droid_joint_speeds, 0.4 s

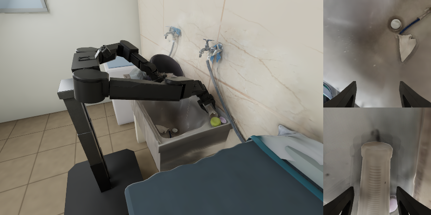R joints -78 6 99 -28 -42 31 56, 691 -169 240, 43 -34 -84, 82 -24 52, 52. L joints 84 -44 -103 111 80 16 -52, 437 123 299, 30 -30 -91, -80 -60 -7, 53. Camera 56 -855 855, 31 77 -56, 93 -37 0

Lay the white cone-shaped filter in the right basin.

[0.02, -0.03, 0.02, 0.10, 0.03, 0.02, -0.09, 0.61, 0.00, 0.00, 0.00, 0.00, 0.00, 0.00, 0.00, 0.45]
